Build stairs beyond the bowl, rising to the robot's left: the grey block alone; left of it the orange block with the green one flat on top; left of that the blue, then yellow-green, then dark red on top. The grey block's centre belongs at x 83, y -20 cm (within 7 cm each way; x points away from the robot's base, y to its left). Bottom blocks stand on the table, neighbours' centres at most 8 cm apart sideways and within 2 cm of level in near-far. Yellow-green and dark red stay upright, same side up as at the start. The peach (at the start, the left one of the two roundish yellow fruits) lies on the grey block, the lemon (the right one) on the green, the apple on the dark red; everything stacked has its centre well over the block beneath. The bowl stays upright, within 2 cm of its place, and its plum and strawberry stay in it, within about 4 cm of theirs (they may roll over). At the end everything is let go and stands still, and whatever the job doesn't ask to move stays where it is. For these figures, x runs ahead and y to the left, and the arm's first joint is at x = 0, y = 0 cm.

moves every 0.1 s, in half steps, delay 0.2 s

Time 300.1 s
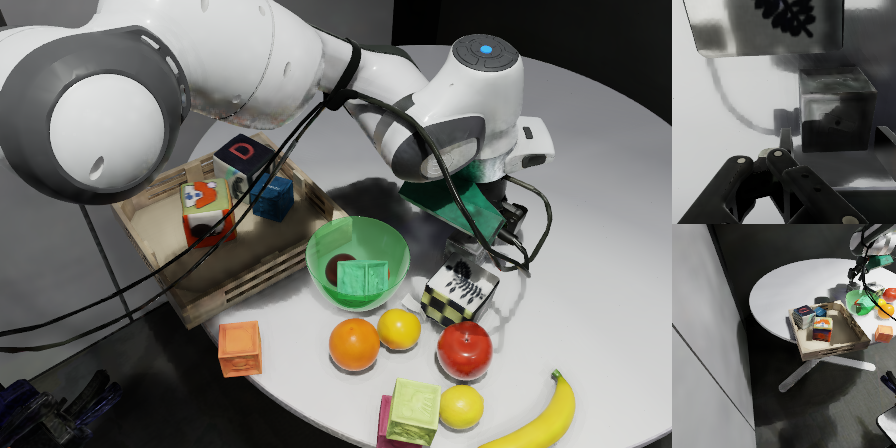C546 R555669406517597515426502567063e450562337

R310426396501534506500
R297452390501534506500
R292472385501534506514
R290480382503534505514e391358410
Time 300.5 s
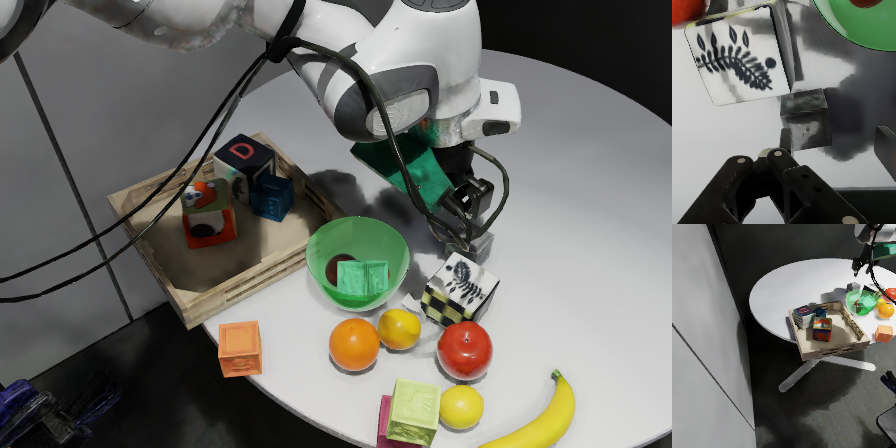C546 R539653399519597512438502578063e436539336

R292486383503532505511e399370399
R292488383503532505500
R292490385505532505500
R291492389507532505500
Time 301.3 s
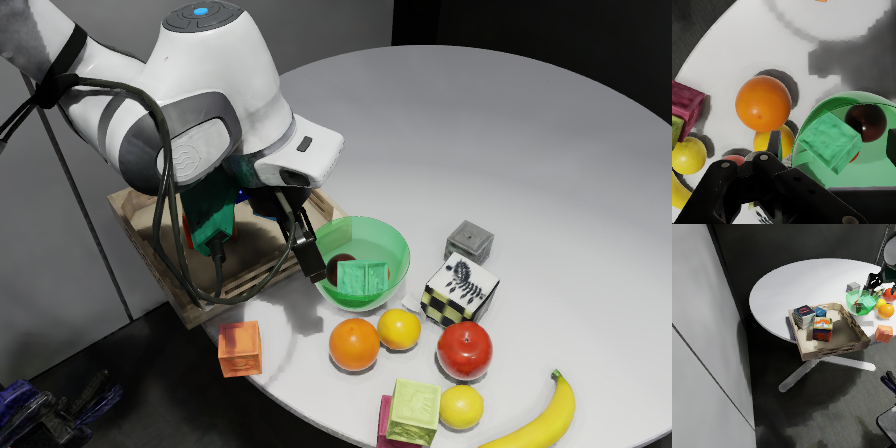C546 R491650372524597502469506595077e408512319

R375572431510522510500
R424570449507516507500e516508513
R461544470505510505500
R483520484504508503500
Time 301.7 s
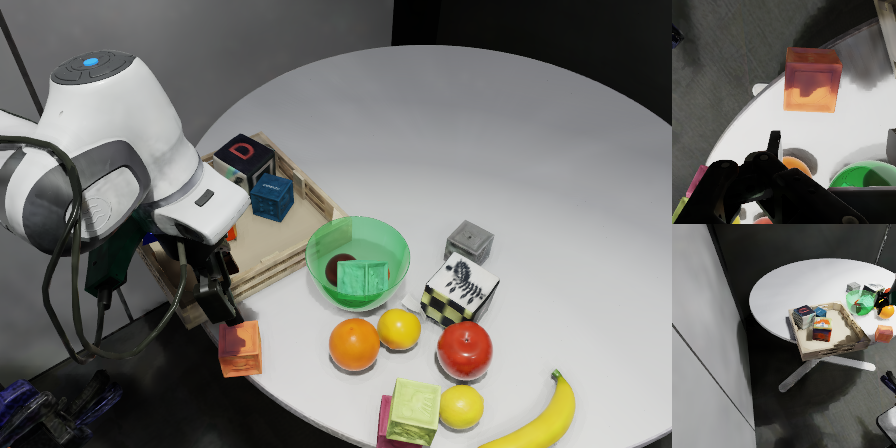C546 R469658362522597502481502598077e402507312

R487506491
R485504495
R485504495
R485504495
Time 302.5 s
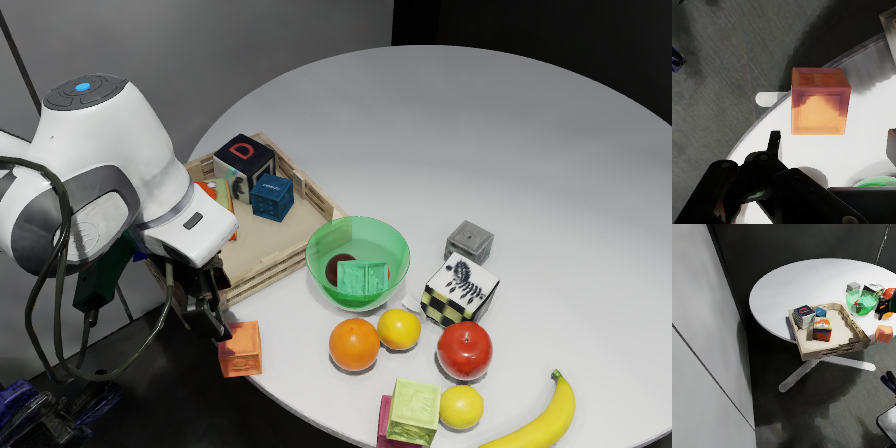C546 R467662360522598502485501599077e403508314

R493500493
R495498495
R496498499
R498496502
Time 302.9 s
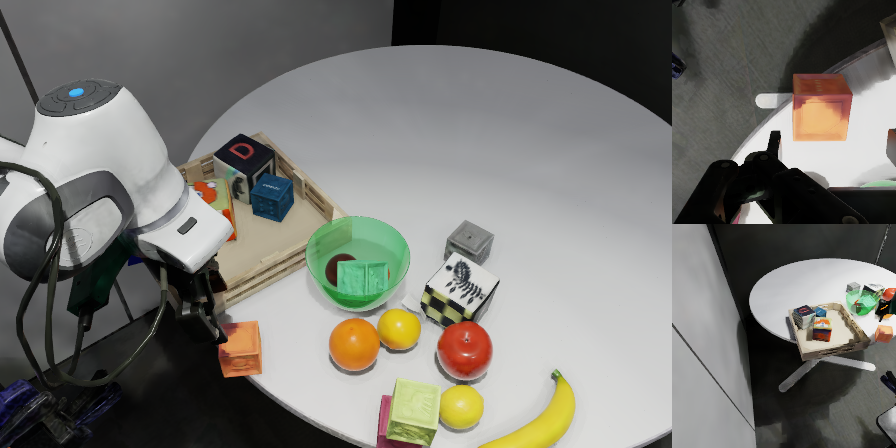C546 R465662359521598502486501599077e403508314

R498496502
hold
hold
hold
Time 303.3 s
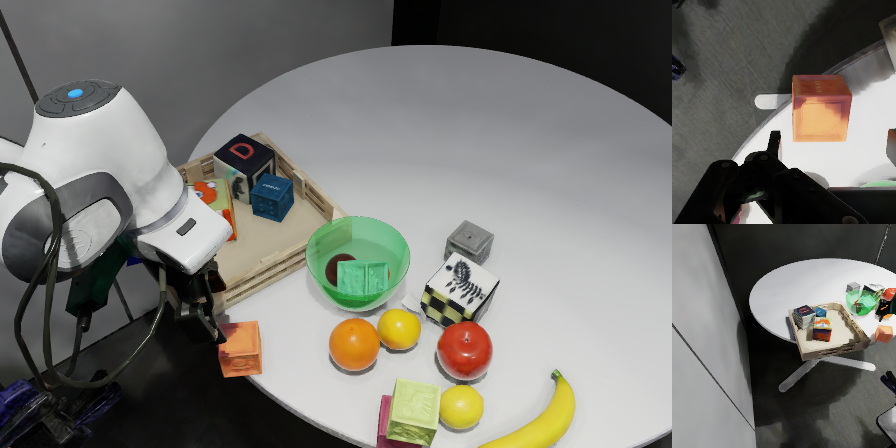C546 R465662359521598503486500599077e404508314

hold
hold
hold
R514528503
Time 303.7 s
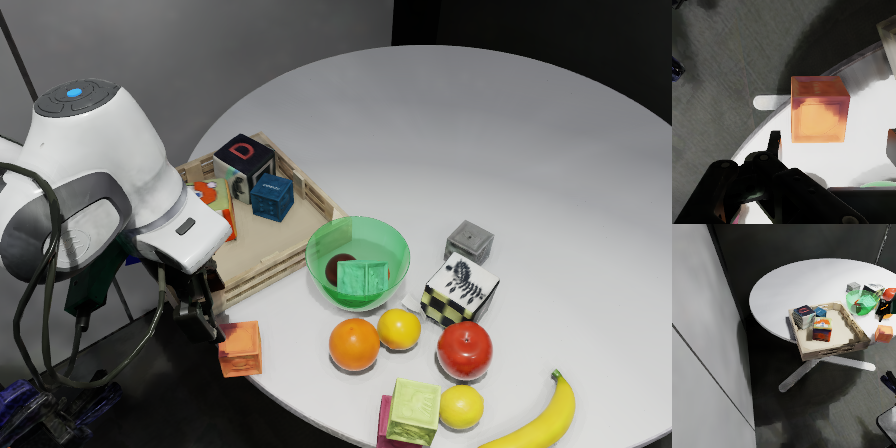C546 R465662359521598503486500599077e404508313

R524554505498504500500
R531578506
R535594507496504497500
R531596506494502497500
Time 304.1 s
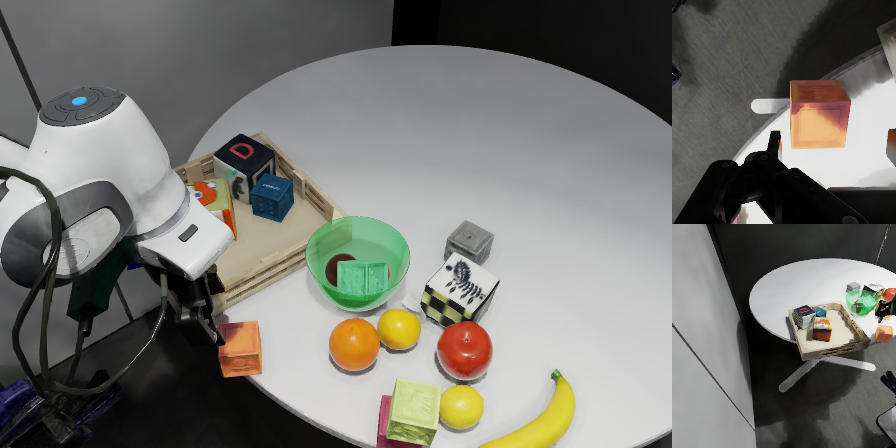C546 R465664359519598504486498599077e407509315

R523594508494502497500
R517584509
R512574510
R508562510
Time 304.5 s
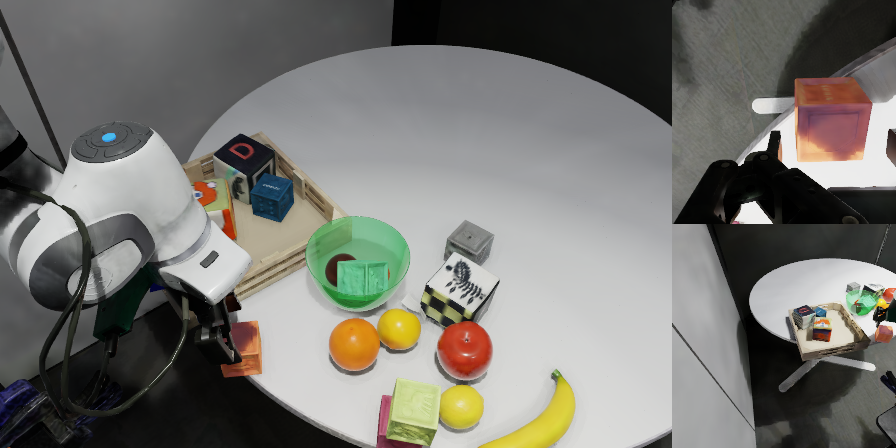C546 R469674359520598504488499599077e414516323

R506554509
R501536504
R494522499
R494516499
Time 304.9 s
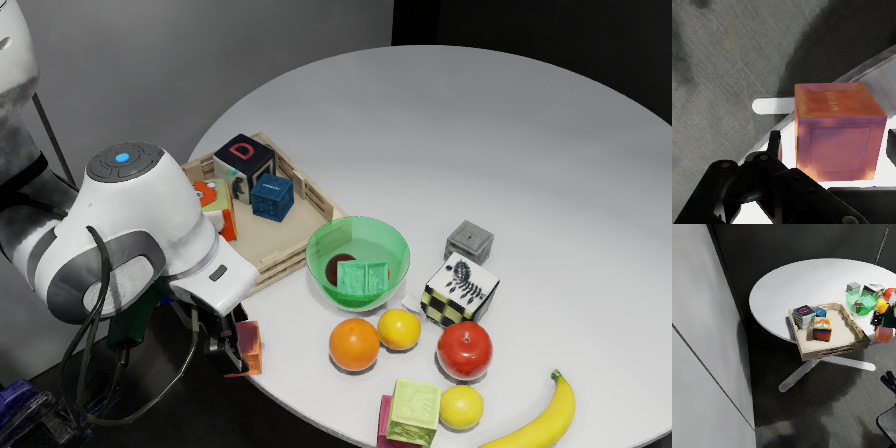C546 R470680360521598503488500599077e418520328

R492516500
R492516500
R492516500
R492516500
R492516500
R494516499
R496514499
R500510500
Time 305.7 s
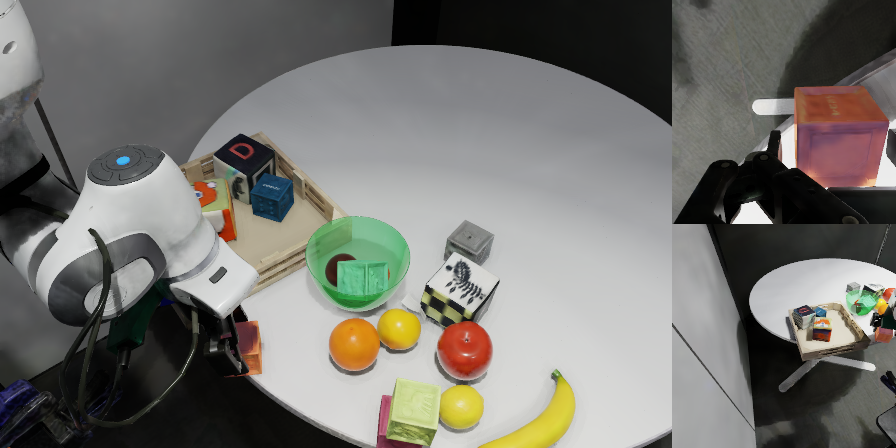C546 R470681360521598503487500599077e419521329

R502506502
R503502505
R501498504
R499498504
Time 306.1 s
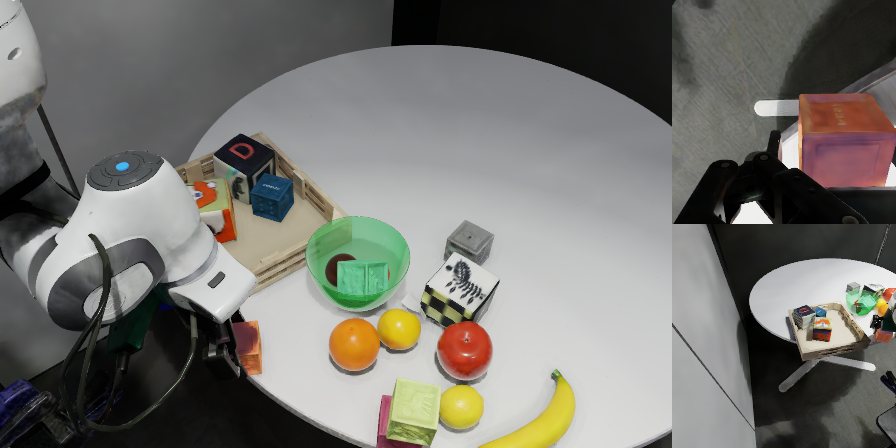C546 R470683359521598502487501599077e419522330

hold
hold
hold
hold
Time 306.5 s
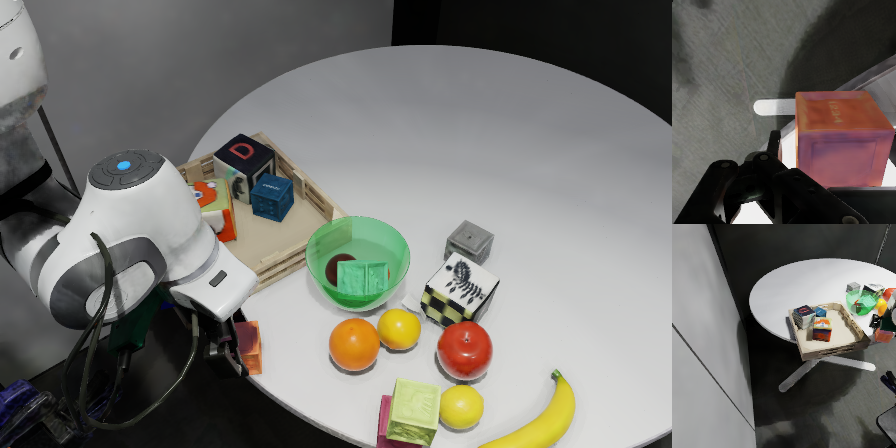C546 R470683360521598502488500599077e419523331

hold
hold
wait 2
R500498498500500500460
R500498498500500500460
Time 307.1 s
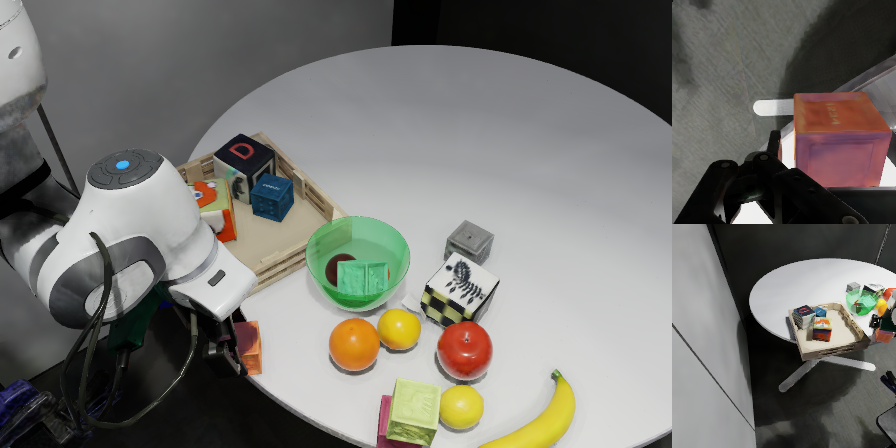C546 R470683360521598502488500599077e419523331

R500498498500500500460
R500498498500500500460
R500498498500498500460
R500498498500498500460
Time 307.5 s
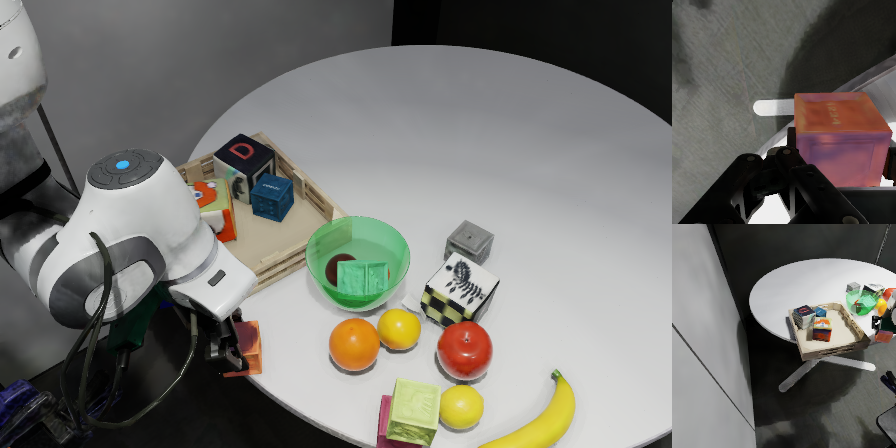C546 R470683360521598502488500599053e419523331

R500498498500498500460
hold
hold
hold
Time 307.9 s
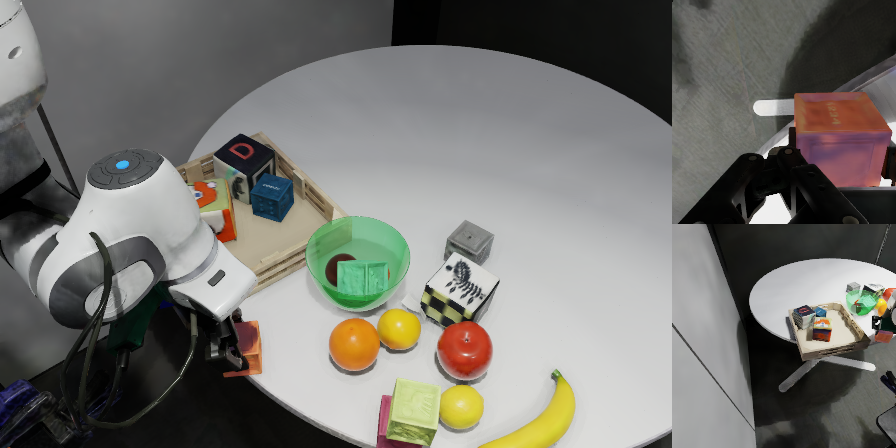C546 R470683360521598502488500599052e418522331

hold
R497474493
R494450491
R497416493500492502490
R494386499499486504490
R515360525501478506490
R533346549501470506490
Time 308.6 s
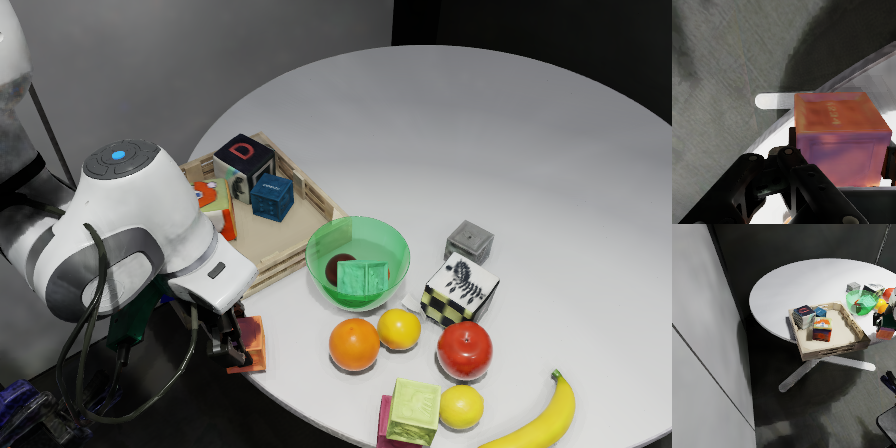C546 R472678360523597502487501599052e415519328

R561360567500466508490
R583380577500464508490
R608406586499464506490
R625426591498462502490
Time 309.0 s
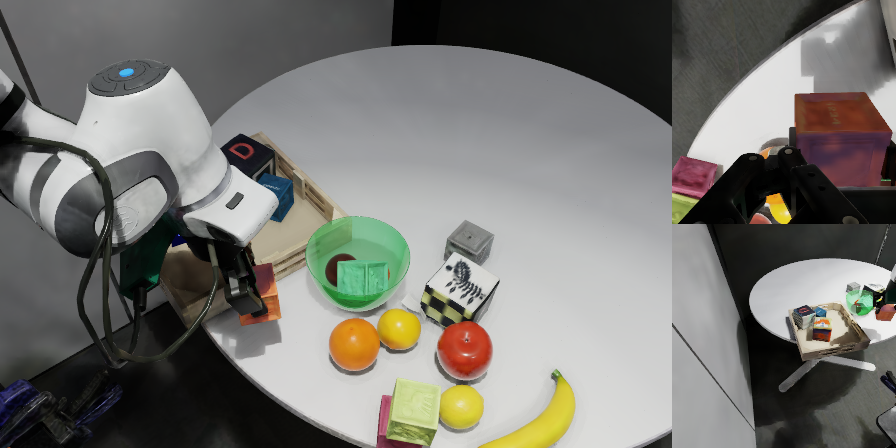C546 R478658368522597505476500597052e409510316

R634448599496464501490
R638466608496464501490
R641486615494464501490
R646500620494462499490
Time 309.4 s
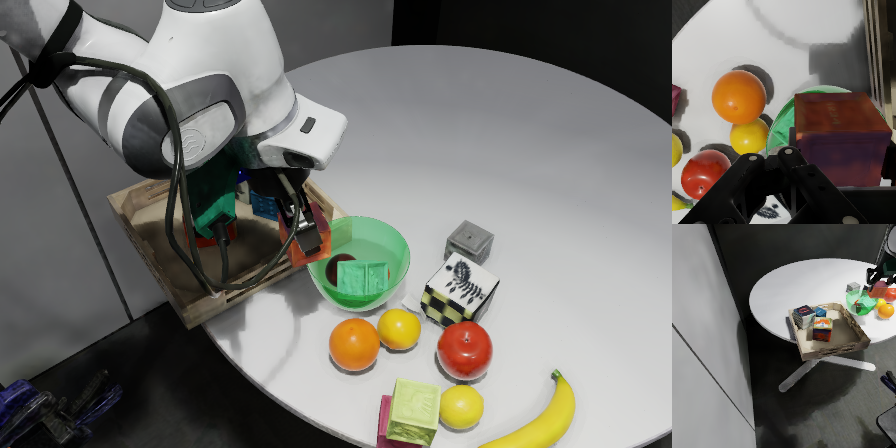C546 R494644381519598511461498592052e414510315

R648520622494462499490
R649534624494464501490
R646562622496464501490
R644584621496464501490
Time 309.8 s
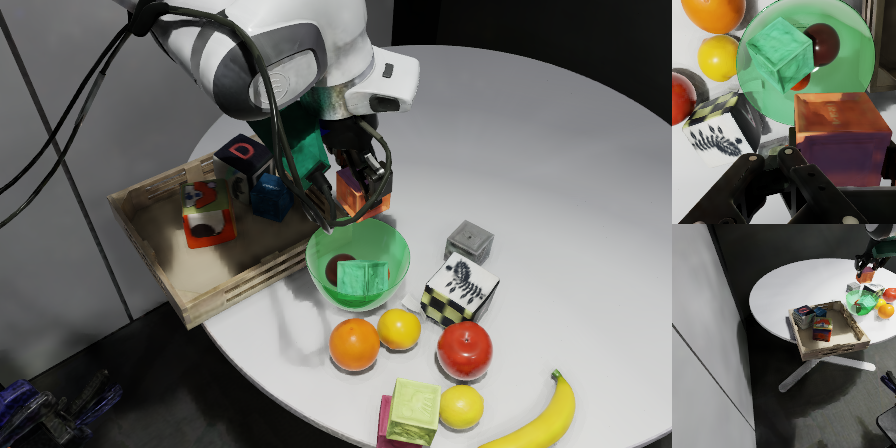C546 R513641397518597513447499585052e422520325

R628622610498462502490
R613650601498462502490
R587662578500464502490
R568664558500468502490
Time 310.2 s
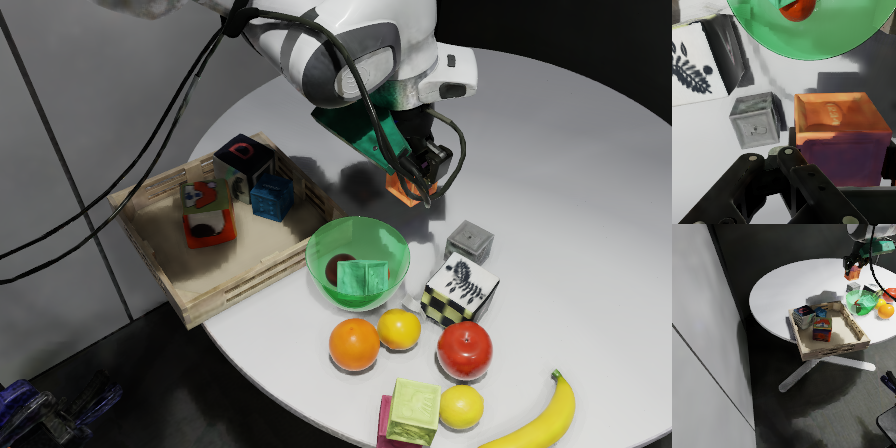C546 R531651412517598514434501575052e435538336

R547634540502474502490
R533602529502480502490
R524570523504486503490
R519550520504490501490
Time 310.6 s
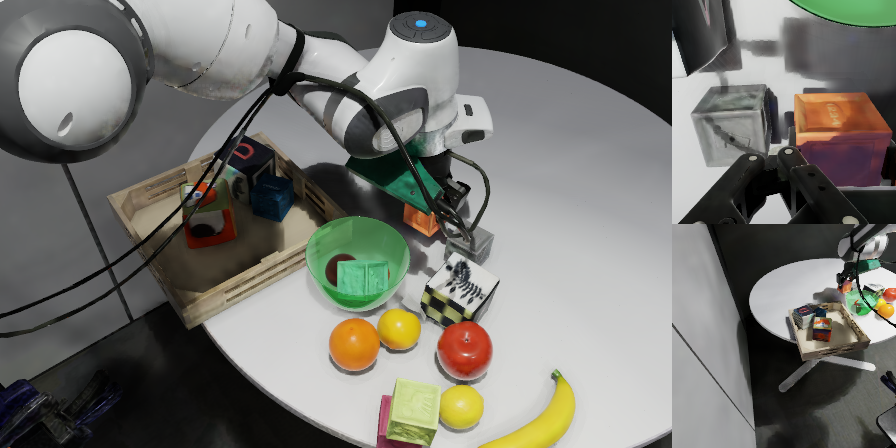C546 R538674418514598514425502566052e445560341

R511526508504492501490
R504508499504494503490
R505500497506494503490
R507496497506494501490
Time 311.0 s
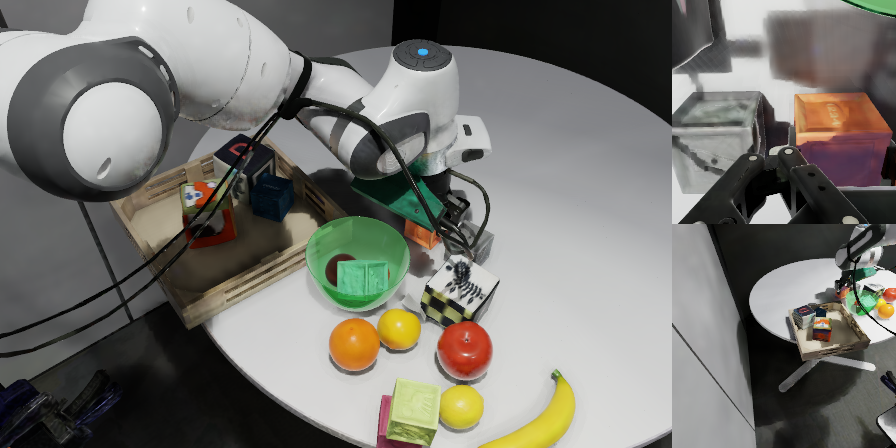C546 R539682420514598514423502564052e448568342

R507496497504494501490
R505496497504496501490
R504496499504496501490
R504496499504496501490
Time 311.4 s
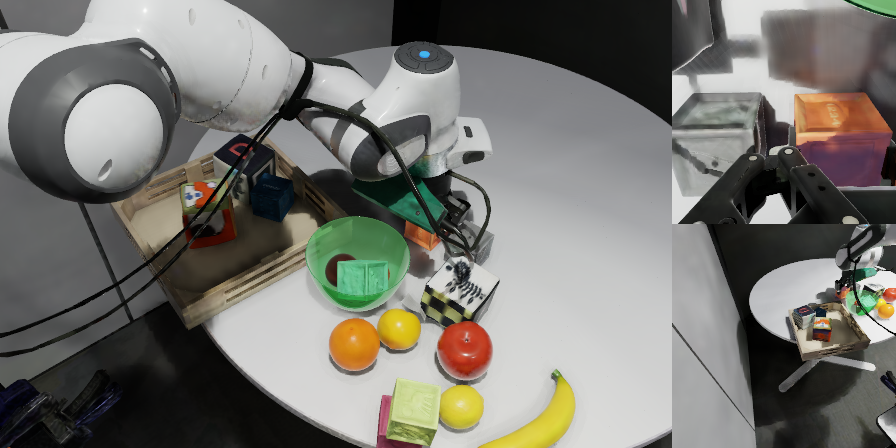C546 R539682419514598514423502564052e448568342

R503496496
R503496496
R500496498
R496496499
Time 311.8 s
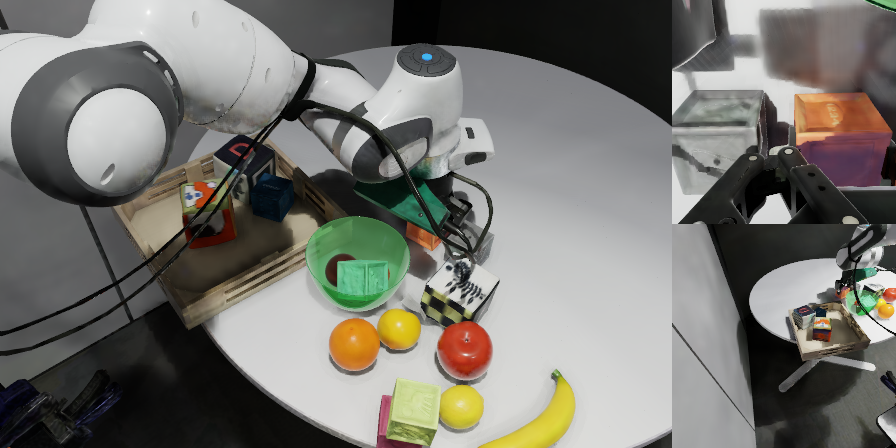C546 R540682419514598516422501563052e448568341

R496498499
R494500499
R496502497
R497502495
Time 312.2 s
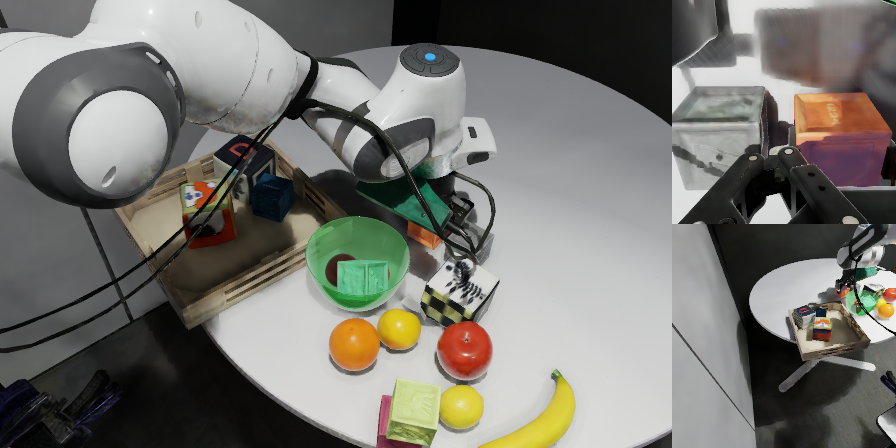C546 R540682420513598517422500562052e449568341

hold
hold
hold
hold
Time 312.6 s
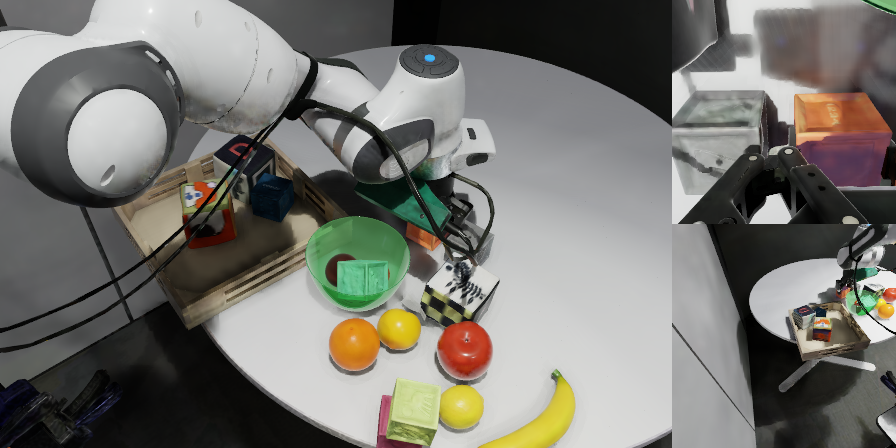C546 R540682419513598516422500562052e449568341

hold
hold
hold
hold
hold
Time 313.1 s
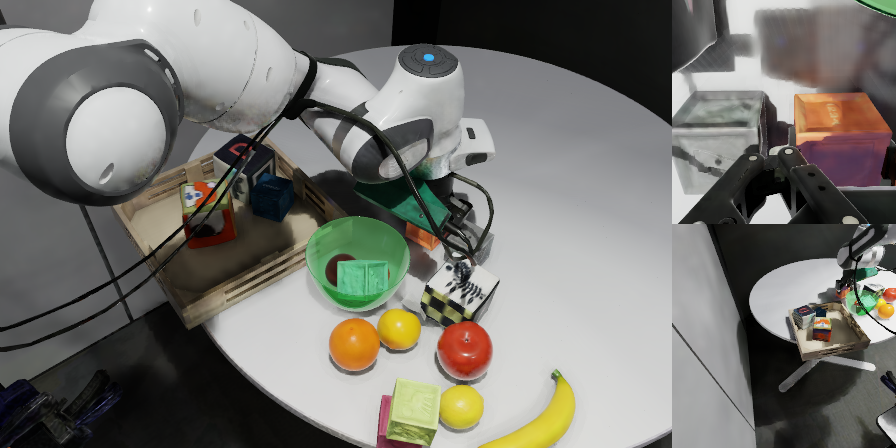C546 R540682419513598516422500562052e449567341

hold
R502502498
R502506498
R502506498500500500514
R502506500500500500510
R504504501500500500510
R504504501
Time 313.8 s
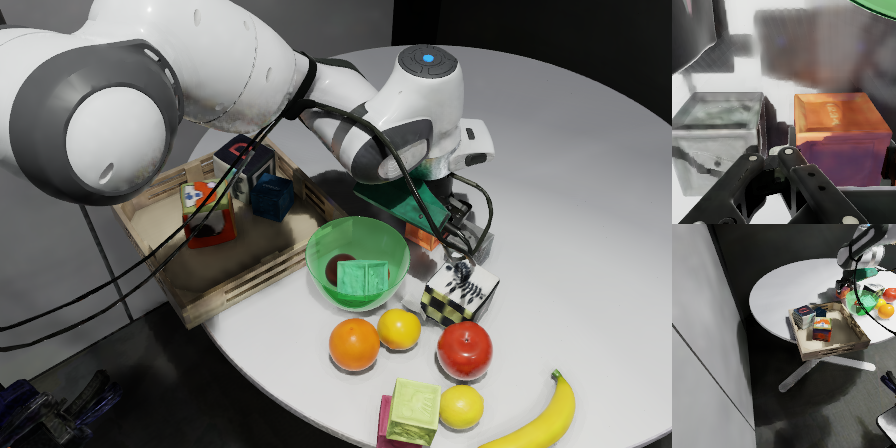C546 R539682419513598516422500562055e449567341

R504504501
R504504501
R504504501
R504504501
R504504501
R504504501
R504504501
R495482493
R486458487
R479428484500490500500
R470402478498482500500
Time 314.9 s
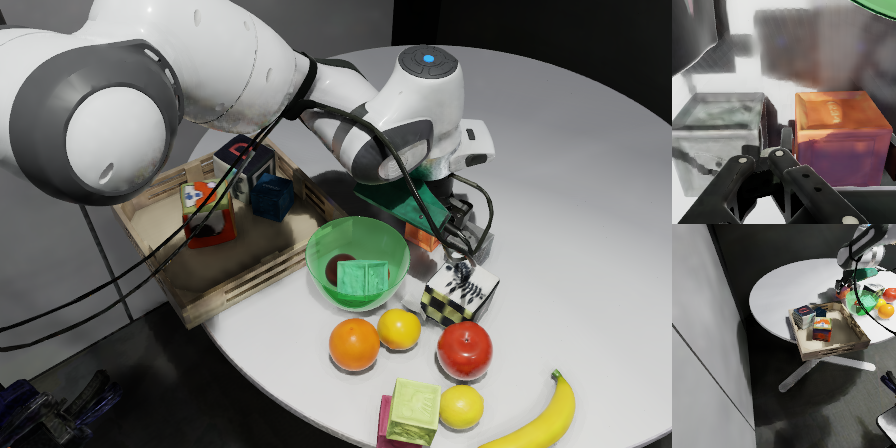C546 R540682419513598516422500562062e448566341

R447390482498462502500
R423390485496446501500
R396408492495432503500
R376424499493426505500
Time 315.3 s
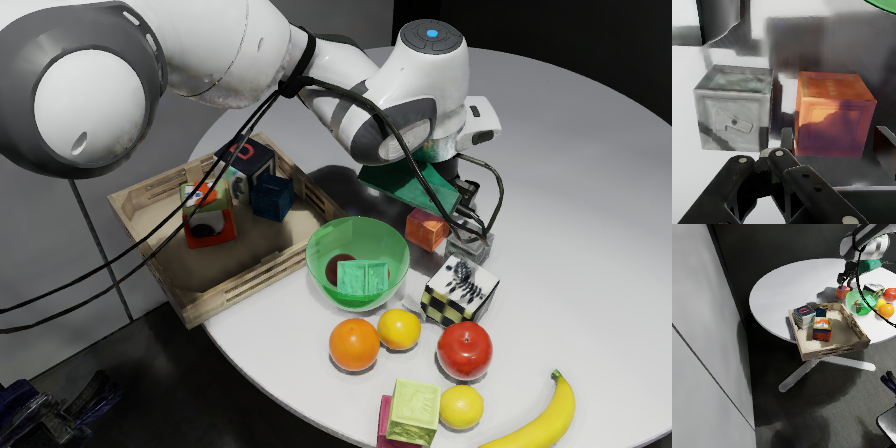C546 R539671419513597519415501553062e447558339

R369440503491422504500
R369448505491420504500
R372456508491420502500
R376460509493420503500
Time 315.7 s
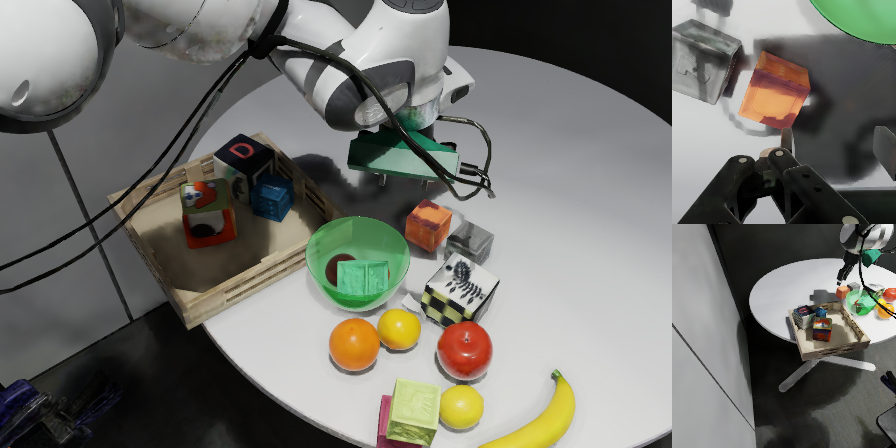C546 R526660422506598521402502519062e443546336

R376464507493422503508
R375464504494422501508
R373466502494422501506
R372466500494420501500
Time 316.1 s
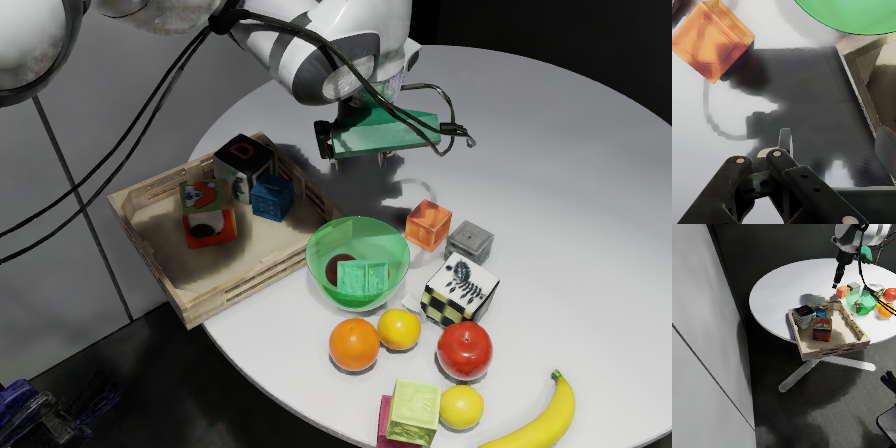C546 R509656427498598520402502478067e440540335

R375476503492420500500
R380484508492420498500
R391506516494422499500
R398526523494422499500
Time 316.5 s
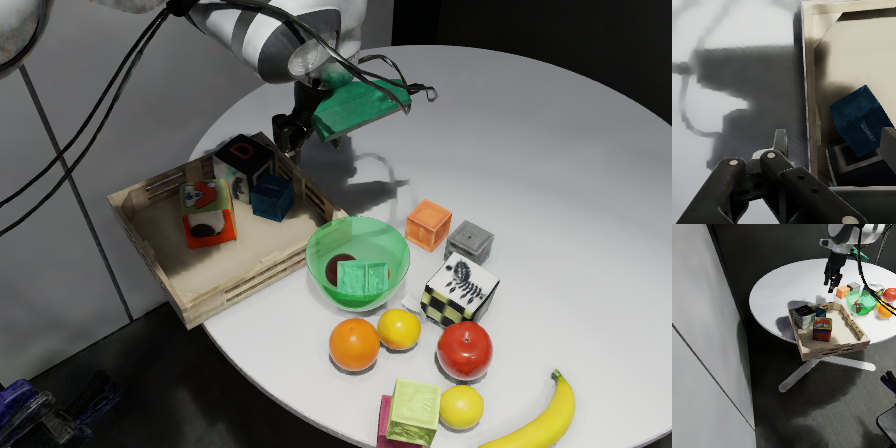C546 R491654432490598517419502442070e437536334

R426540516494432497500
R451552509494442497500
R478536500494464497500e517526509
R495518495496480499500
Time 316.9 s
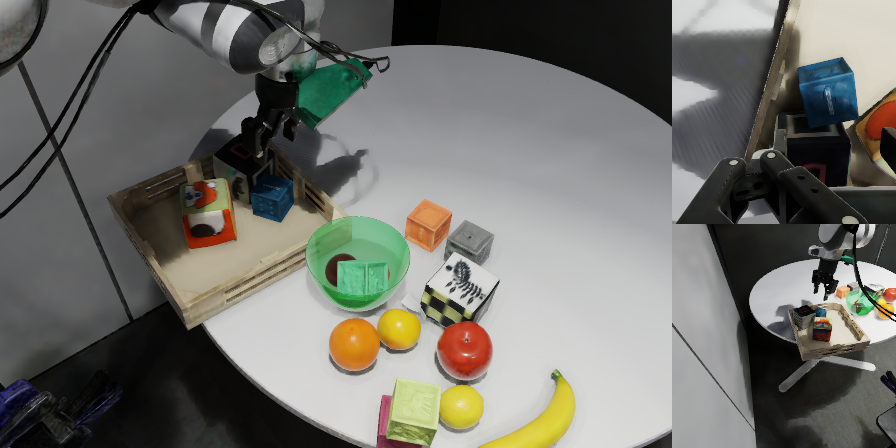C546 R476657435485598511446501416070e435536335

R505500497498490500500
R509492498
R506490499
R502492500
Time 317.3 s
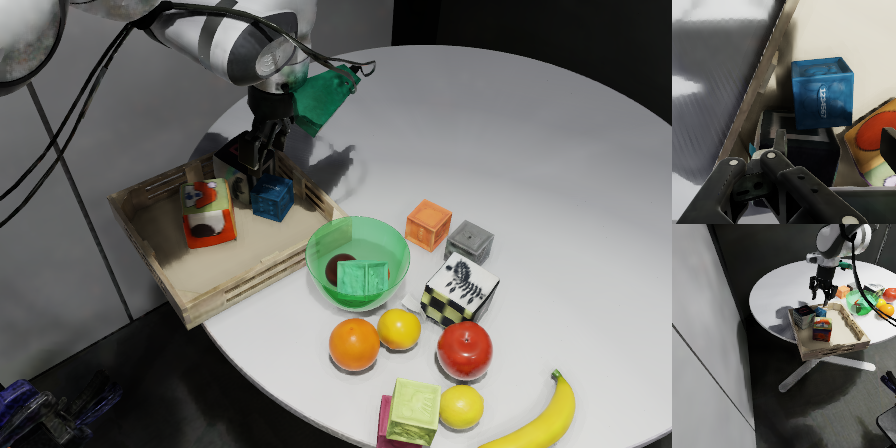C546 R473661434485598508456500410070e436539336

R500492500
R500492500
R502494500
R502496498
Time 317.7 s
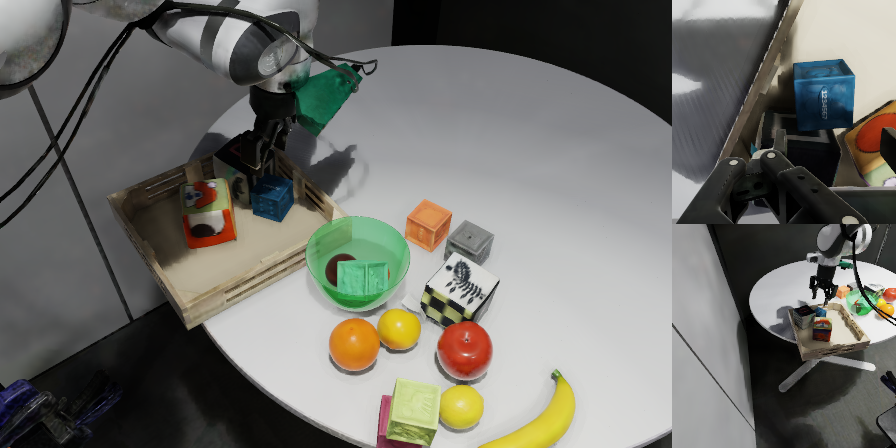C546 R474661435485598508457501410070e437539336

hold
hold
hold
hold
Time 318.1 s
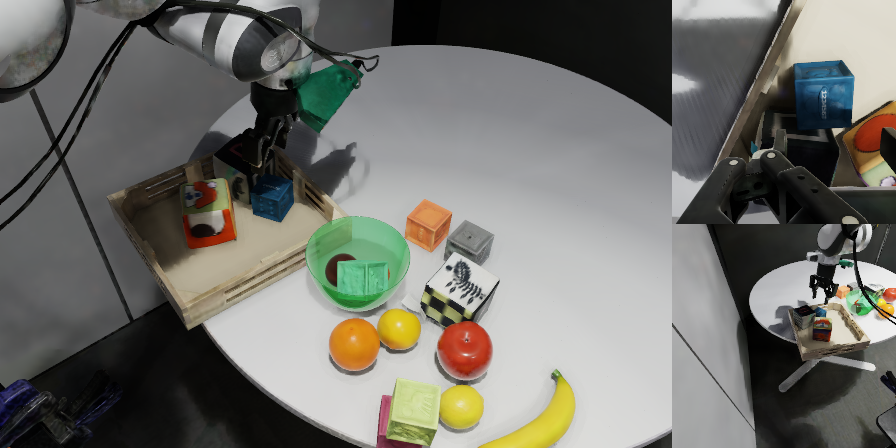C546 R474660434485599508458500409070e437538336

hold
hold
hold
hold
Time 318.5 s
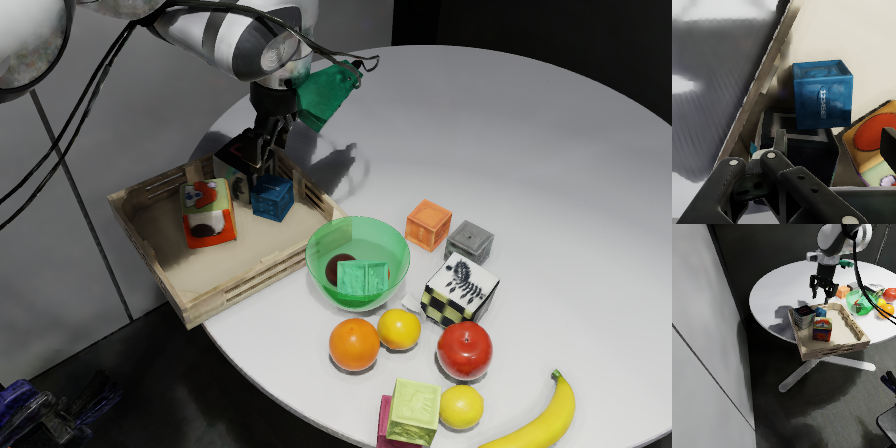C546 R474660434485599507457500410070e437539336

R507530503498490498507
R513558505497480493507
R509582506497482495505
R502590509500486498500
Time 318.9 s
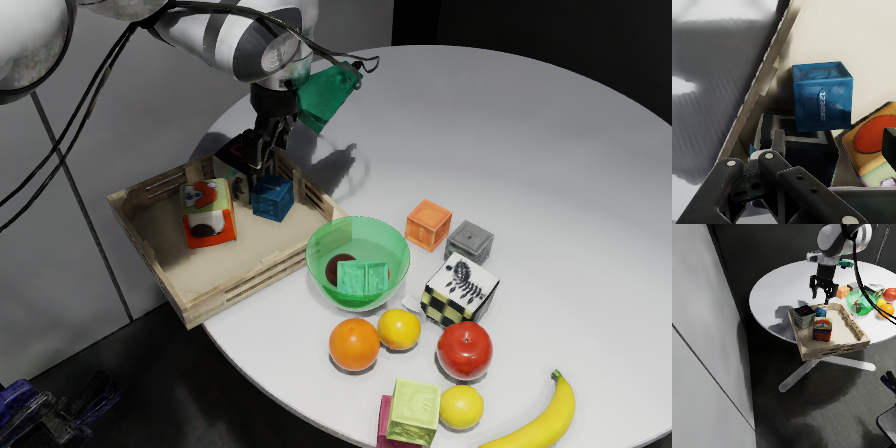C546 R475661434485599506458500409075e437540336

R499574514502490498500
R499562518505492497500
R501548518505492495500
R501538518505492495500
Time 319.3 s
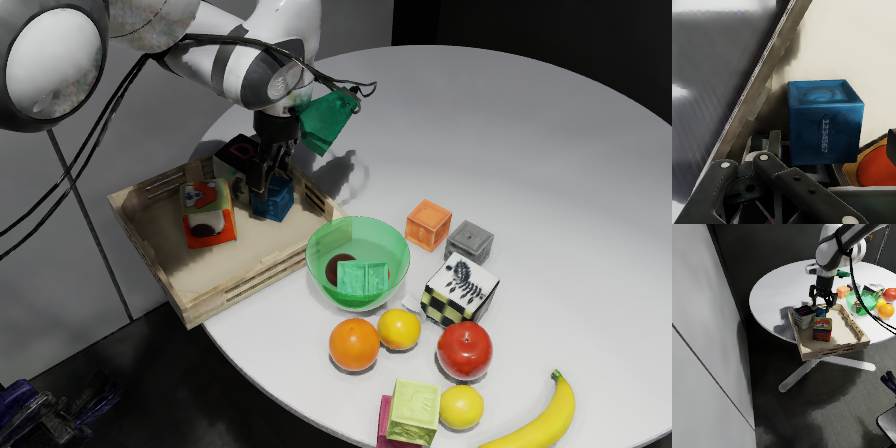C546 R474673433485599503462497408077e439546339

R503526515505494495500
R503522515505494495500
R506520513505494495500
R506522511505494495500
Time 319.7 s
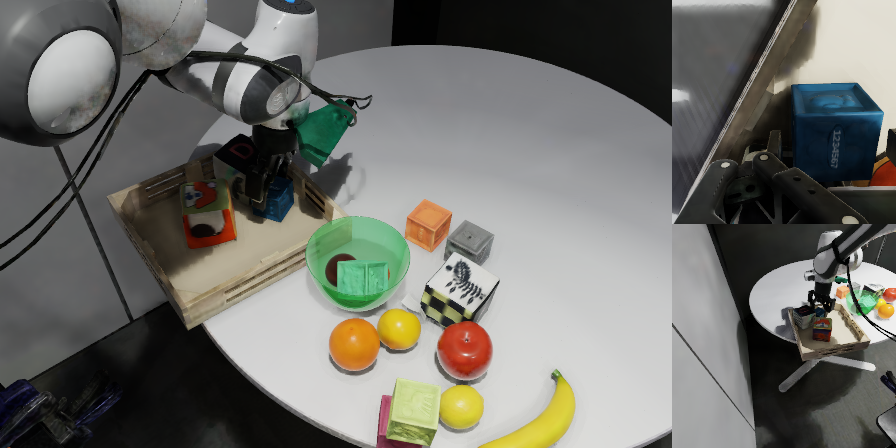C546 R473679434485599503463497407077e440550341

R504520511505494497500
R503514507505494497500
R502504502505494495500
R500498500505494495500
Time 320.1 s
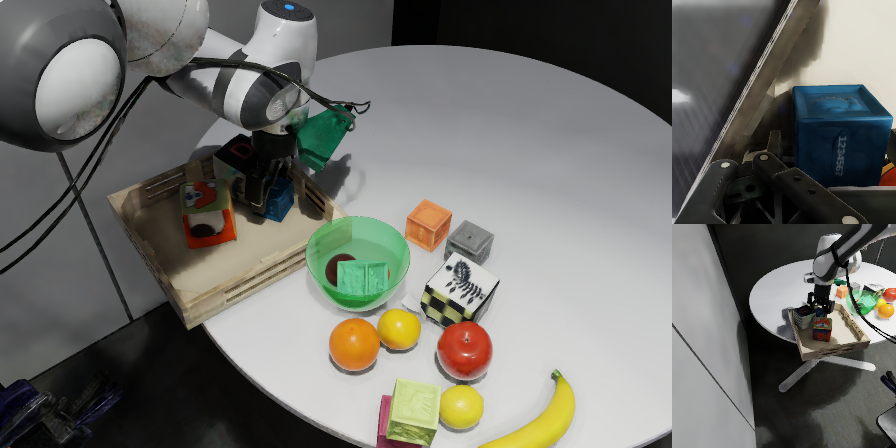C546 R473682434485599503463497407077e440552342

R500496498505494495500
R500498498505494495500
R501498496505494497500
R501498496505494497500
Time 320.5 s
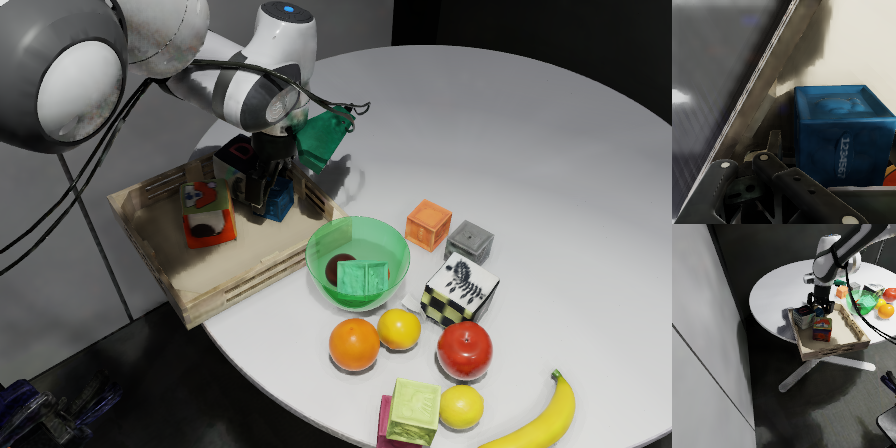C546 R473682435485599503463497407077e440552342

R499498496505494497500
R499498496505494497500
R499496494
R500494492
R499492494
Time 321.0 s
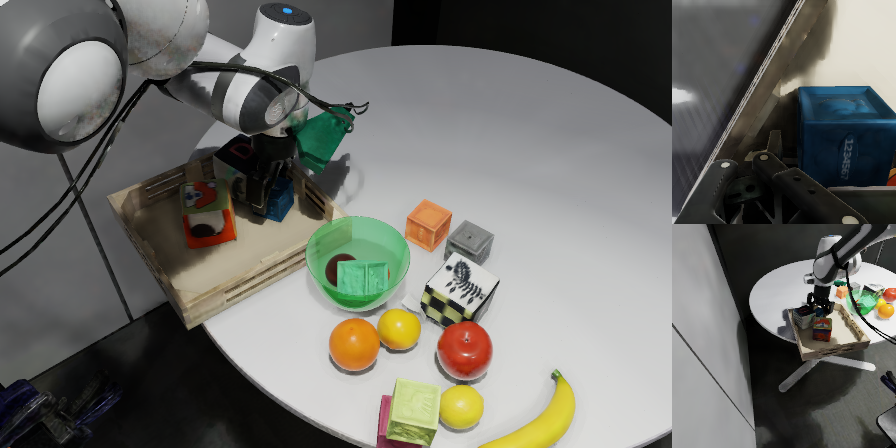C546 R473682435486599504464499407077e440552342

R499490494
R498492498
R498496500
hold
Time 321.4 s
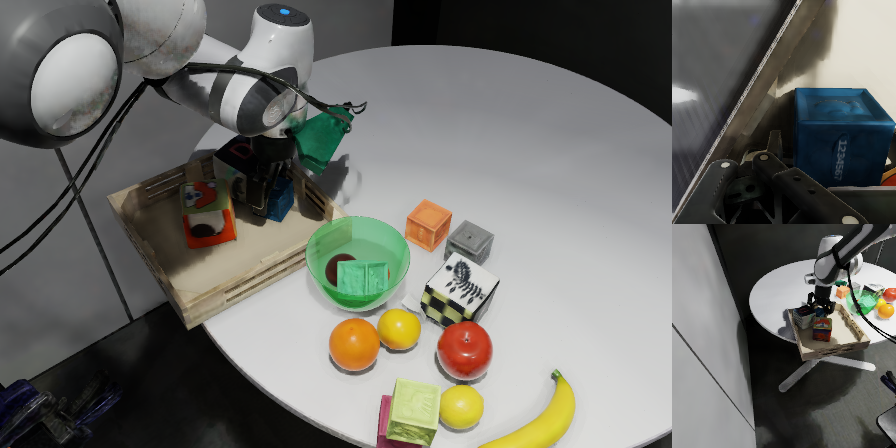C546 R473682434487599505466500406077e440551342

R500504502
R500504502
R500504502
R500504502
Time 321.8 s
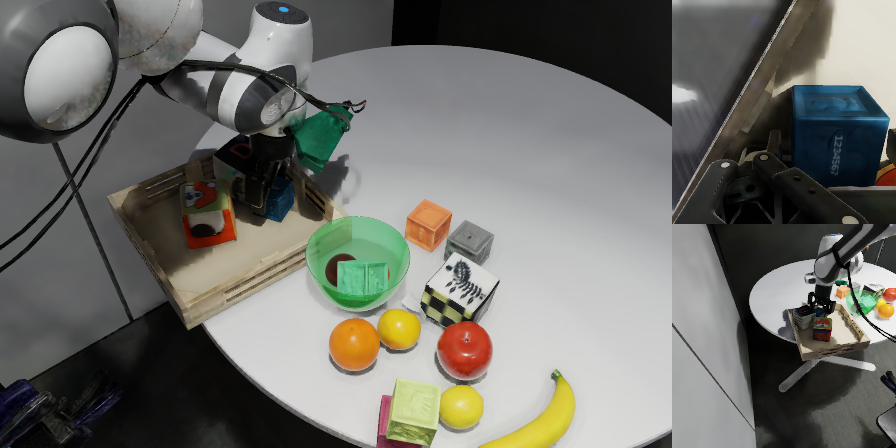C546 R472681434486599505465500406077e439550341

R502504502
R502504502
R502504502
R502504502
R502504502
R502504502
R502504502
R502502502
hold
R501500504
R501500504
R501500504500500500460
R501500504500500500460
R501500504500500500460
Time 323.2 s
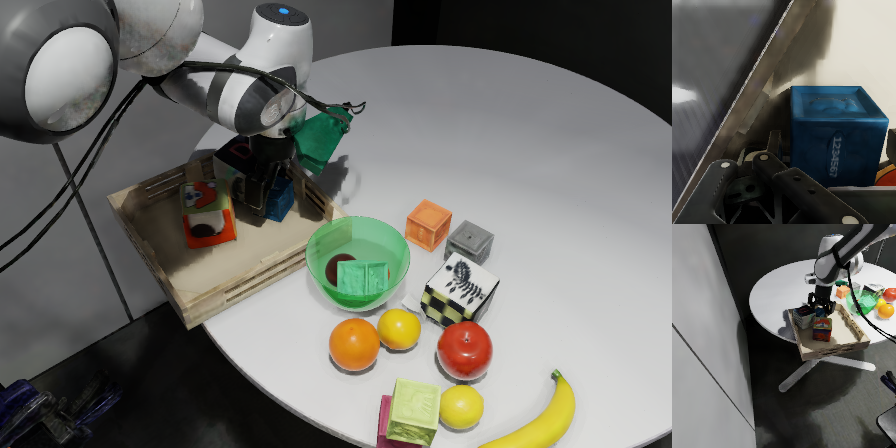C546 R472682434486599505465500406075e439550341

R502500502500500500460
R500502502500500500460
R500502500500500500460
R498502500500500500460
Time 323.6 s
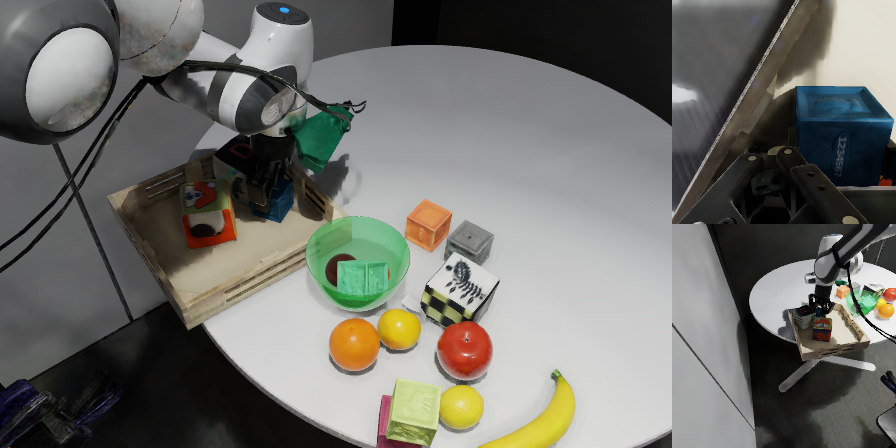C546 R473681434487599505465500406052e439550342

R498502500500500500460
hold
hold
hold
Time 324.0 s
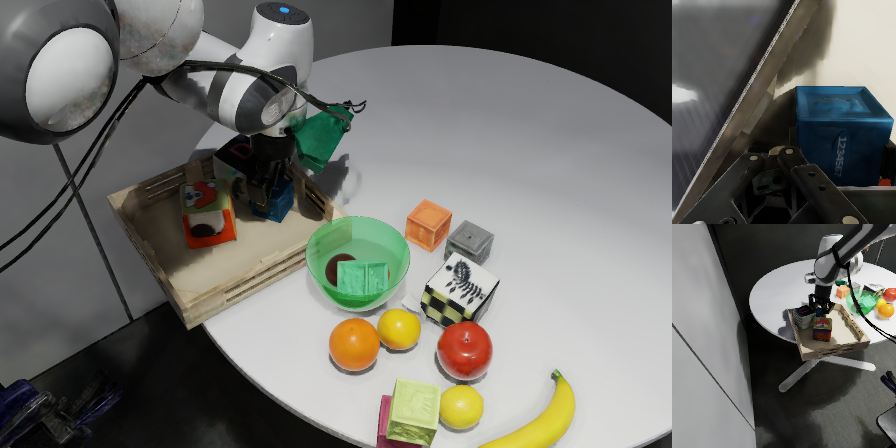C546 R473681434487599505465500406051e439550341

hold
R498480491
R497456485
R503424484500524500490
R507394483498546500490
R517372475498566500490
R523362466496574501490
R541372467494578501490
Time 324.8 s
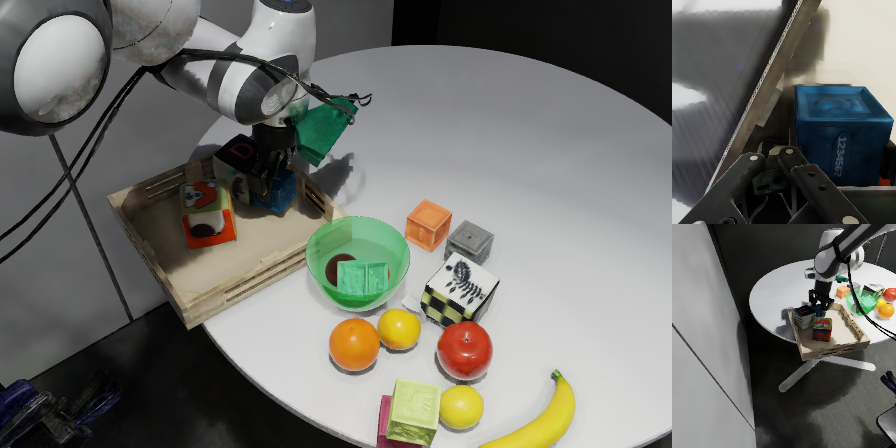C546 R475675436487599508454502411051e438547340

R557384470493582503490
R575414470493582503490
R587438472493582503490
R594462475493582503490
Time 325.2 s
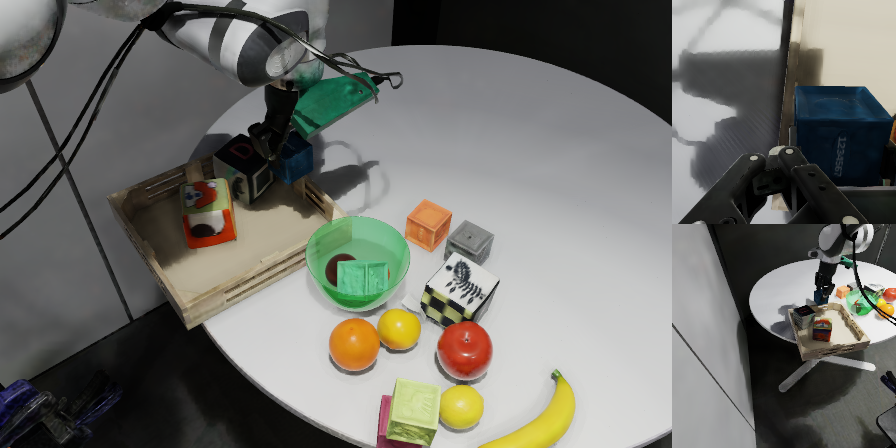C546 R483658436491599513425502434051e436539337

R599476480495582503490
R600494489495582503490
R603508493497582504490
R604526500497582504490
